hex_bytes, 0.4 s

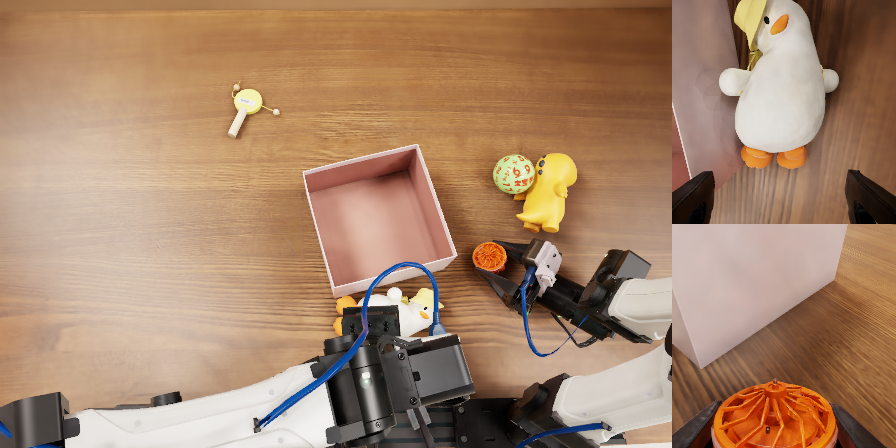R 255 761 188, -77 29 57, 58 -4 81, 52. L 59 661 55, 14 92 36, 9 35 -93, 65. Camera 785, 1 95 31, 100 -1 0

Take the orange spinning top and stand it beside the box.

8168088007FD8207D9D267FC7FD801800800800496
